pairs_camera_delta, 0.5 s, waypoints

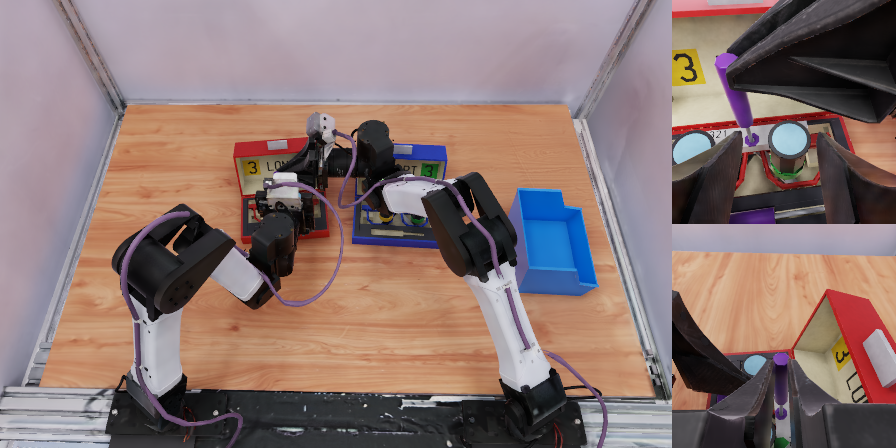R -104 -101 1019, -100 -2 1, 2 -86 50, 11. L -91 -51 1053, 6 -78 62, 100 3 -6, 54. Camera 942, -2 -53 -85

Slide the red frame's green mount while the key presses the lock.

R: position x=+1 y=+5 z=+11 rotation rx=-1.2 ry=+1.5 rz=+0.2 grip=-10 | L: position x=+4 y=+11 z=-12 rotation rx=-0.3 ry=+0.8 rz=+2.1 grip=+1
